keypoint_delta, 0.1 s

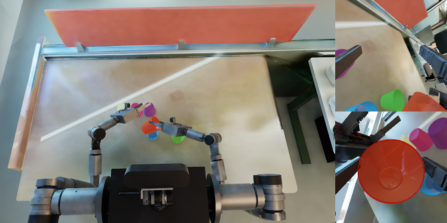R -48 1134 408, -82 39 41, 52 80 29, 79. L -114 1131 510, 73 30 61, 57 -76 -31, 80. Camera 1367, 1 92 38, 100 -1 0

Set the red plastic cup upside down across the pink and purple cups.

R518506516515479529483481494 L494515482488455511527471500
